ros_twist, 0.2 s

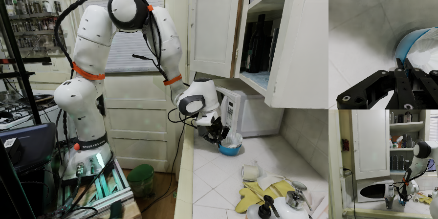R 536 -219 46, 28 -11 -95, 89 -34 30, 7. Camera -9 -688 500, 44 82 -36, 88 -48 -3

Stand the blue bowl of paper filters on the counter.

twist: {linear: {x: 0.001, y: -0.001, z: 0.002}, angular: {x: 0.00, y: 0.00, z: 0.00}}
gripper: {position: 0.000}
